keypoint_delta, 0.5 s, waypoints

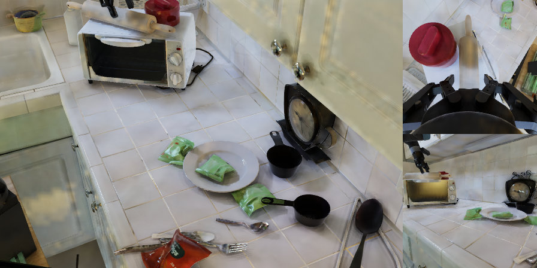R -266 647 1473, 29 94 -18, -51 -1 -86, 78. Camera 903, -1 62 78, 100 1 0

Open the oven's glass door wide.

R500471499497500499503501506
